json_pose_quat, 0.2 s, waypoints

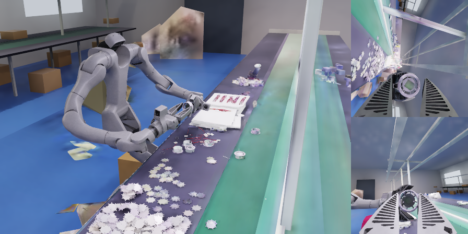R 448 -114 271, 34 90 26, 94 -33 -8, 49. L 461 -78 259, 19 -96 19, 17 22 96, 77. Camera 967 -1663 813, -33 88 -34, 94 35 0
{"right": {"position": [0.448, -0.114, 0.271], "rotation": [0.477, -0.516, -0.324, -0.633], "gripper": 0.049}, "left": {"position": [0.461, -0.078, 0.259], "rotation": [0.771, 0.623, 0.129, -0.004], "gripper": 0.077}}

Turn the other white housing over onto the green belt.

{"right": {"rotation": [0.476, -0.517, -0.325, -0.633], "gripper": 0.044}, "left": {"position": [0.461, -0.084, 0.261], "rotation": [0.771, 0.624, 0.128, -0.004], "gripper": 0.078}}
